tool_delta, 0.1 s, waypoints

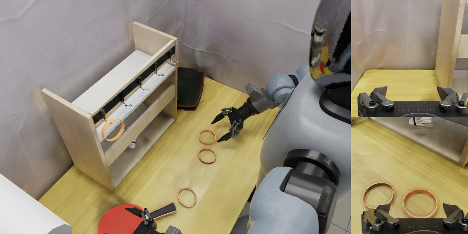R 152 962 758, -71 70 -12, -15 1 99, 89. L -163 854 360, -79 35 51, 55 0 84, 85. Camera 1006, 0 75 66, 100 0 0

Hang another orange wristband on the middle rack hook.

R495504500499498499499 L499501500500500500501
